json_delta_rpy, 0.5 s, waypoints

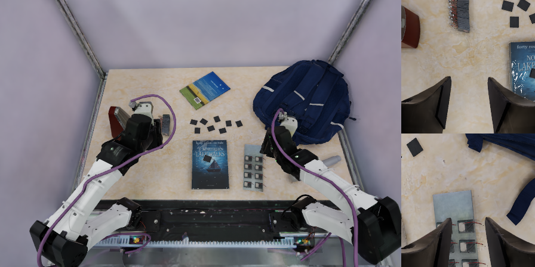R 271 -217 102, 75 -4 -66, -19 -97 -16, 40. L 259 219 200, 76 -7 -65, -3 -100 8, 46. Camera -156 21 970, 49 3 -87, 1 -100 -3

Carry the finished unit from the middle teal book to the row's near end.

{"right": {"position": {"x": -2.6, "y": 74.1, "z": -48.4}, "rotation": {"roll": -2.3, "pitch": 12.9, "yaw": 5.2}, "grip": 0.43}, "left": {"position": {"x": -1.1, "y": -133.6, "z": -79.5}, "rotation": {"roll": 1.5, "pitch": 21.0, "yaw": -12.3}, "grip": 0.50}}
